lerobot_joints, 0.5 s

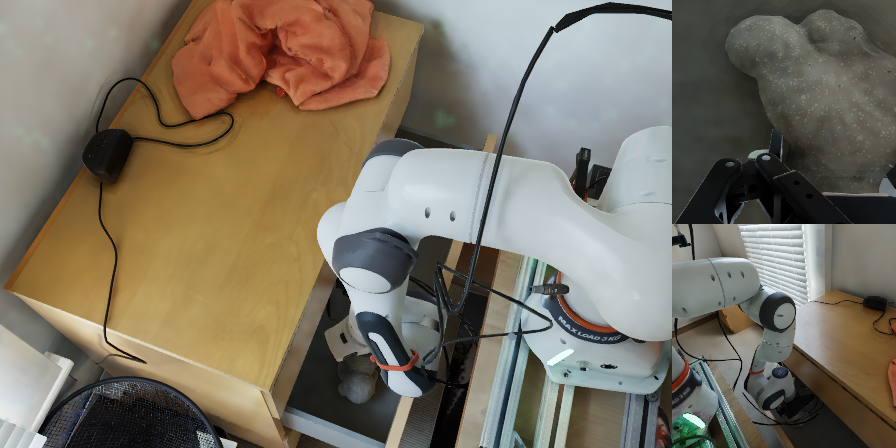R joints 2 98 1 -107 -2 206 -84, 301 23 -426, 1 1 -100, -100 3 -1, 70. Camera 226 430 1001, 15 -44 -89, -94 -33 0
{"j1.pos": 2.3, "j2.pos": 97.5, "j3.pos": 0.7, "j4.pos": -106.8, "j5.pos": -2.3, "j6.pos": 206.2, "j7.pos": -84.2, "grip.pos": 79}

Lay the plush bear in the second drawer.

{"j1.pos": 2.9, "j2.pos": 100.1, "j3.pos": 0.0, "j4.pos": -103.6, "j5.pos": -1.9, "j6.pos": 204.2, "j7.pos": -84.3, "grip.pos": 100}
